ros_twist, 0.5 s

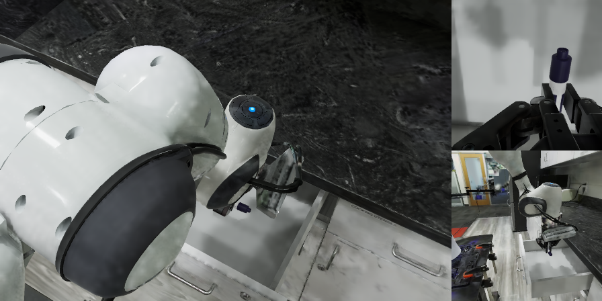R 539 -47 -51, 7 13 -99, -100 -1 -8, 16. Camera 96 -271 814, 52 28 -81, 47 -88 0

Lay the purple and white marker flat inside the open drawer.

twist: {linear: {x: -0.001, y: -0.002, z: -0.123}, angular: {x: 0.04, y: 0.02, z: -0.02}}
gripper: {position: 0.000}
